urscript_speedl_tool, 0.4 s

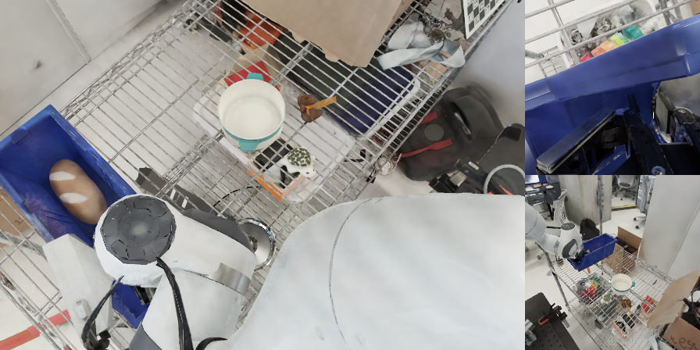R -217 731 107, -28 96 4, -45 -17 87, 24. Camera 748, 0 94 35, 100 0 0

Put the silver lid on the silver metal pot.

speedl(in_tool([0.000, 0.001, 0.000, 0.00, 0.00, 0.00]), a=5)
rq_move(184)
